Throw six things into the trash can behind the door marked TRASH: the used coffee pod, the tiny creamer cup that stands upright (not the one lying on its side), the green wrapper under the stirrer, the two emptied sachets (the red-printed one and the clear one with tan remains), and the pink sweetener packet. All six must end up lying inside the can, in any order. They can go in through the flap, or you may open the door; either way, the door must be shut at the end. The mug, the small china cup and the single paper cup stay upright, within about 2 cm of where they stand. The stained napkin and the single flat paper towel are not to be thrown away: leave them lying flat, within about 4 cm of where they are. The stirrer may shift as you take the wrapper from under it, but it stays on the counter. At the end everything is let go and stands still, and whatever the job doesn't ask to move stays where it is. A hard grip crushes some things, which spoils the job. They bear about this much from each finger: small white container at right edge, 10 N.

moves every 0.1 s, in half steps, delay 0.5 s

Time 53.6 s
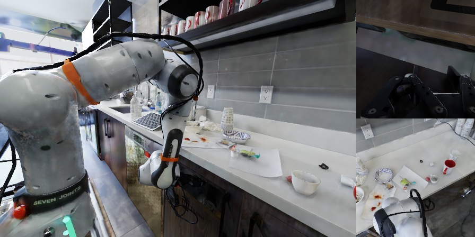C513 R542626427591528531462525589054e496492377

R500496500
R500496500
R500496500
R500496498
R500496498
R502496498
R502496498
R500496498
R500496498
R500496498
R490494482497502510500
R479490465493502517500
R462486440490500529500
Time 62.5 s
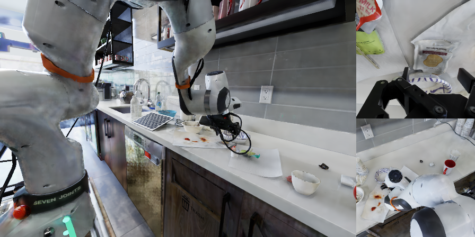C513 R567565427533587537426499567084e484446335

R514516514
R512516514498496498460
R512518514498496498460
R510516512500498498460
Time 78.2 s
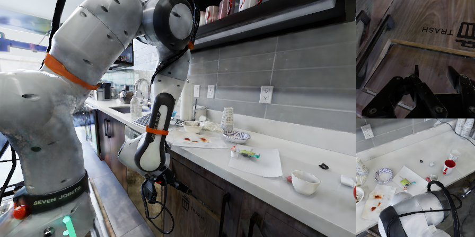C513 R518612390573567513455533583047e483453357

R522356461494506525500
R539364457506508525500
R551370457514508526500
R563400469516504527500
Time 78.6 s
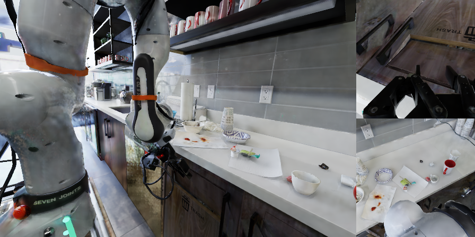C513 R517588388564577498453541578047e459435346

R573426483516500529500e485498453
R578450495513496532500
R583482510509492534500
R590504518503490533500
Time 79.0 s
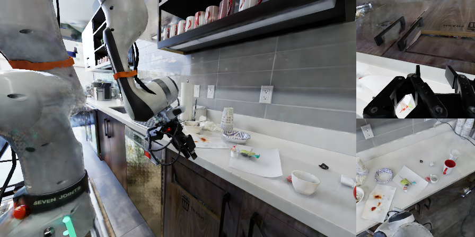C513 R522566385554584494454535581047e436428336

R598520523497490534500
R578534518494490527500
R584544521492490527500
R590550521492488529500
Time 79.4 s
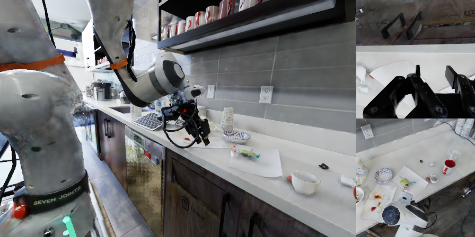C513 R533551383544590504452520585047e430427329

R596550522491488531500
R584548519490490527500
R580550518491490523500
R568552516491490521500
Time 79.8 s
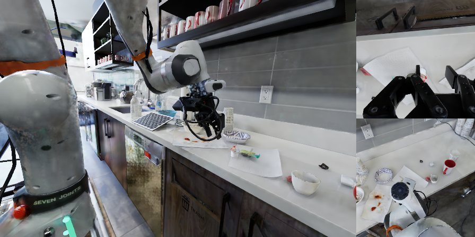C513 R543548386534594509447511584047e438428329

R561552513491490521500
R555550508491492519500
R550550503493494517500
R544548501493494517500
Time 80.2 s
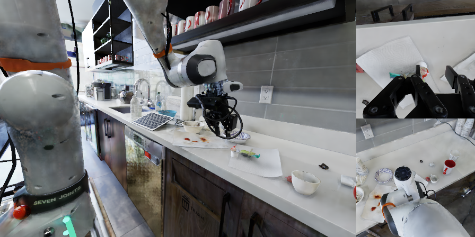C513 R553549390524596510443506582047e447429335

R541548498494494515500
R539548496492494515500
R537548493492496515500
R535548493494496515500
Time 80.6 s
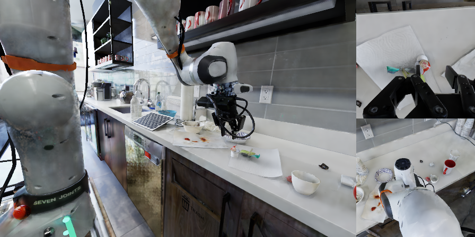C513 R559550393519598511440503580047e453431340

R532548491494496513500
R526548488494496511500
R520546487494498511500
R514546486495498509500
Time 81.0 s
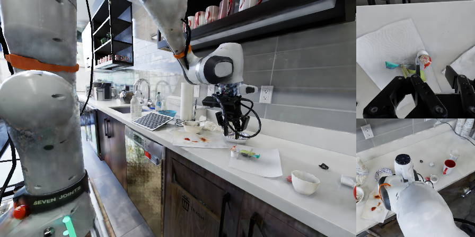C513 R562550395516598511439501579047e457432342

R514544486495498509500
R512544486495498509500
R512542490495498509500
R509538495495498507500
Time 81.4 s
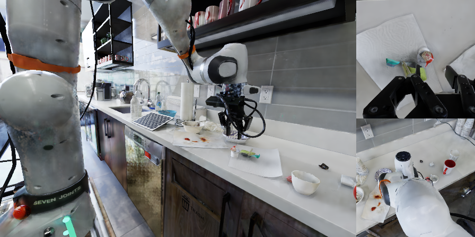C513 R564551395514598511438500579047e459433343

R504528501497498506500
R500516502
R498504502
R496494499
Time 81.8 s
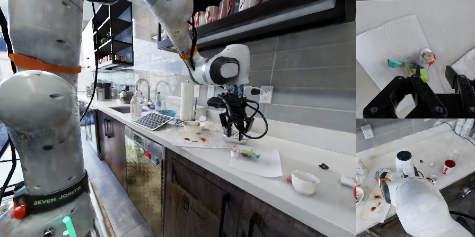C513 R566553393512599510438500578047e461434344

R494492497
R494492497
R492494497
R492494497
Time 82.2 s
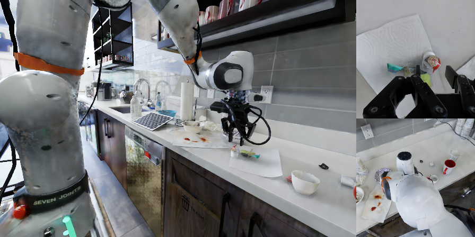C513 R567557394509599508437500578047e465436346

R492494497
R492496497
R492500497
R494502497
R494504497
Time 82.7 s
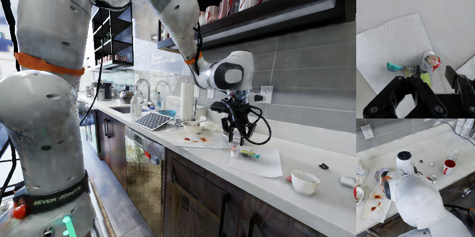C513 R567557394510599508437500578047e465436346

hold
hold
hold
R504500501
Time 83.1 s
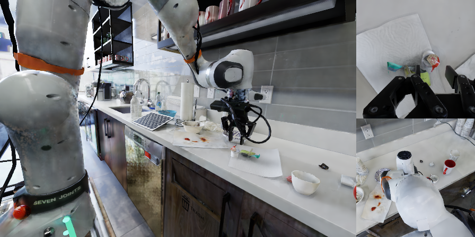C513 R566556394510599508437499578047e464436346

R504500501
R504500501
R504500501
R504500501
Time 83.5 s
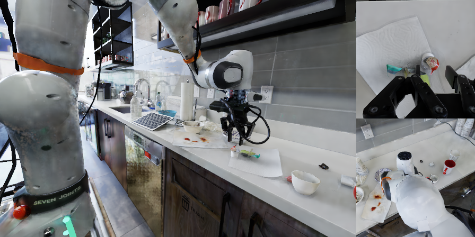C513 R566556393509599508437499578047e464435346

R504500501
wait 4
R504524503
R506544503498502500500
R507566505
R509582507
R511580510
R510574512
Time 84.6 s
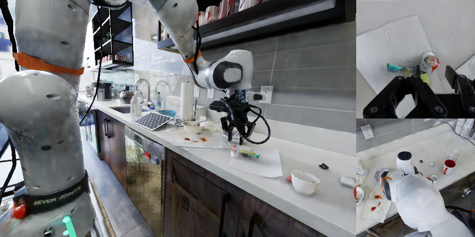C513 R566556394510599509437500578047e464436346

R509552509
R509536509
R509518507
R509510507
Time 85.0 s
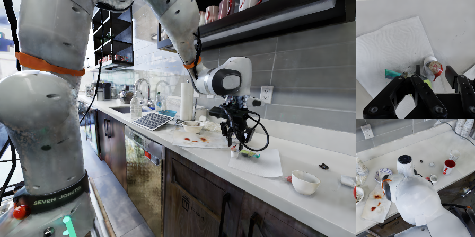C513 R566565393510599508437500578047e467438348

R509506507
R509506509
R509506509
R509506509
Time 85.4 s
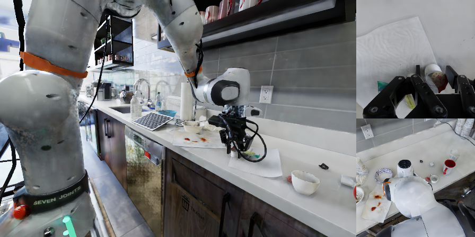C513 R566571393510599507438501578047e470440350

R509506507502502500485
R509506505502502500485
R508504503500500500488
R504502503
R502502500
R498502500
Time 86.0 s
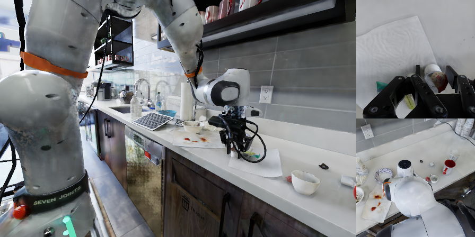C513 R566571394510599508438500579044e471440350

R496502497
R496502497
R496502497
R496502497
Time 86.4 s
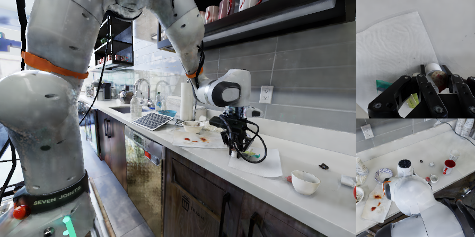C513 R568571395510599508438500579033e472441351

R496502497
R496494497
R496488497
R494464497
R493442495
R491414493
R489390490
R490404488
R488430486
R488460484
R490480484
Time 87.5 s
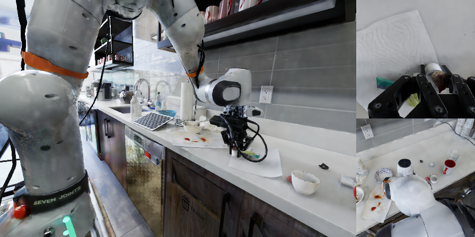C513 R568569395510599509438500578033e470440350

R490490484
R490490484
R492490487
R491488491
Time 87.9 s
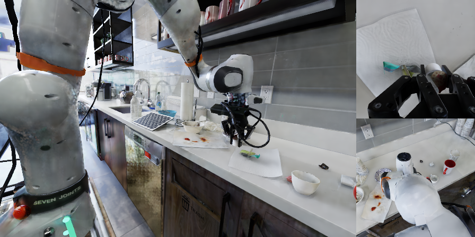C513 R568558396510599510437499578033e466437347

R493490495
R494492497
R496496499
hold
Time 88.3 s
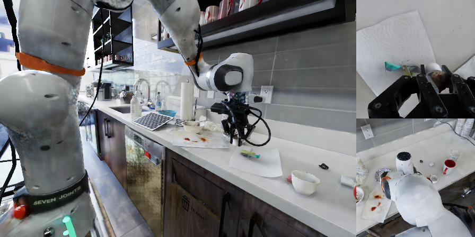C513 R567558394510599508437500578033e466436347

hold
R502504502
R502504502
R503502505
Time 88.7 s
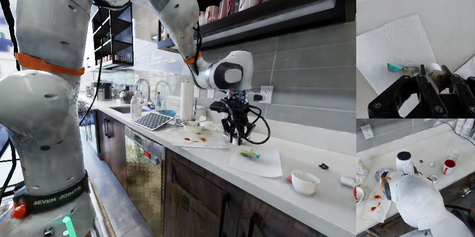C513 R566556394510599508438500579033e464436346

R503502505
R503502505
R503502505
R504502503
R504502503
R504502501
R504502501
R480502487510502499500
R455500473518502499500
R429500461528504500500
R411496448533502499500
R401488443537500497500
R420484454527500494500
R418488455529500494500
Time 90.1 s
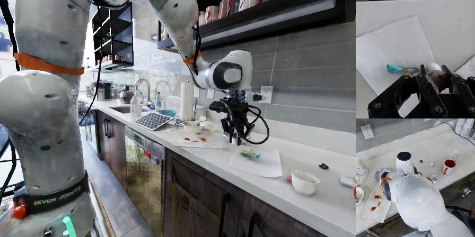C513 R565557393510599509439499579033e463435345

R415494457529500494500
R408502454535502495500
R428502457527502494500
R428512455527502494500
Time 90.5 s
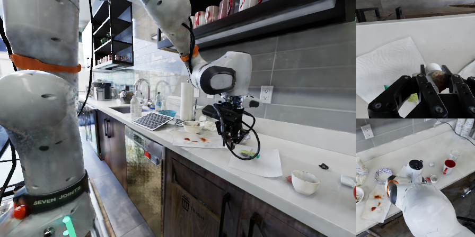C513 R555559387508597524441486580033e456432340

R429520459529504492500
R423530458533504493500
R438524467523504493500
R447538478521504495500
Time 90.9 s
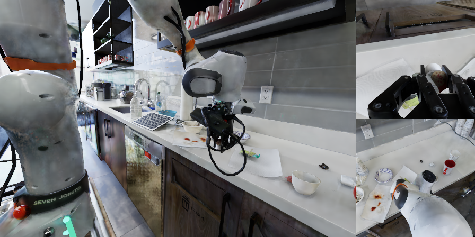C513 R543560382508592537443474578033e449429335

R455550493523504495500
R455566501527506498500
R468562497520504499500
R476574496517506496500
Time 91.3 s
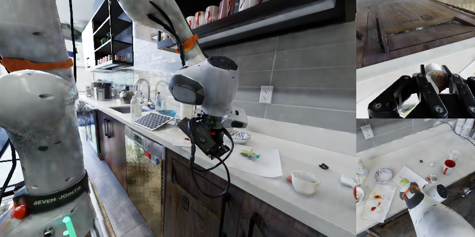C513 R534565376510587549446463575033e446428332

R484580502515510494500
R485592506517514492500
R490578502511510492500
R494584501509512491500
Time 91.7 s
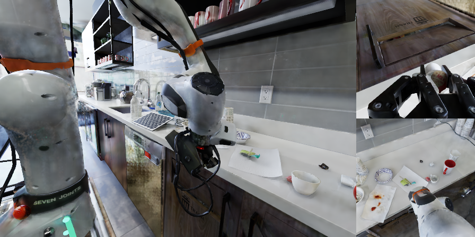C513 R527572376511580559448454572033e449429332

R499586504510516487500
R505594509512520486500
R505580505508516487500
R507588507506518487500
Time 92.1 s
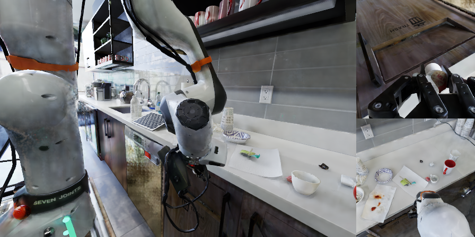C513 R523583377515575565452448571033e458432338

R510592512506520485500
R511600518509524483500
R506586513506518487500
R511588520506518485500
